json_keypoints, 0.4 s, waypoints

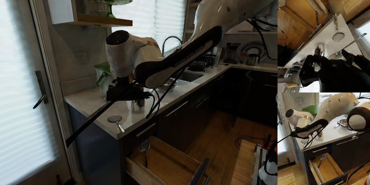R 626 241 131, 36 -41 -84, 73 69 -2, 84. Camera 167 664 419, 62 -69 -37, -74 -67 1
{"arm": {"points": [582.0, 290.4, 231.8, 587.6, 205.6, 132.3, 663.5, 277.3, 130.2]}}

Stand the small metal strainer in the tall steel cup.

{"arm": {"points": [688.4, 264.5, 165.6, 668.5, 213.5, 46.8, 722.0, 302.6, 45.1]}}
